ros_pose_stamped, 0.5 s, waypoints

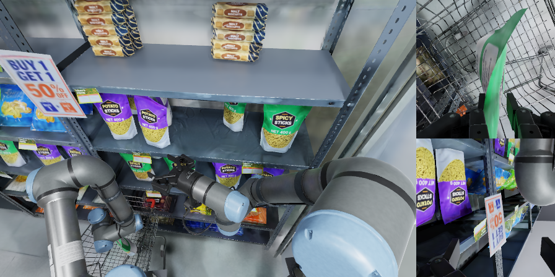R 319 212 230, 62 78 -10, -78 62 8, 88. L 358 603 -468, 4 5 -100, -76 65 0, 25. Camera -115 59 801, 69 -3 -73, -8 -100 -3
right_pose: {position: {x: 0.3190, y: 0.2120, z: 0.2298}, orientation: {x: -0.296, y: 0.679, z: 0.318, w: 0.592}}
right_gripper: {position: 0.0876}
left_pose: {position: {x: 0.3578, y: 0.6030, z: -0.4679}, orientation: {x: -0.417, y: 0.908, z: 0.016, w: 0.030}}
left_gripper: {position: 0.0254}

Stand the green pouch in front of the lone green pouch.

right_pose: {position: {x: 0.3191, y: 0.2119, z: 0.2298}, orientation: {x: -0.296, y: 0.679, z: 0.317, w: 0.592}}
left_pose: {position: {x: 0.3606, y: 0.6044, z: -0.2680}, orientation: {x: -0.417, y: 0.908, z: 0.016, w: 0.032}}
left_gripper: {position: 0.0000}
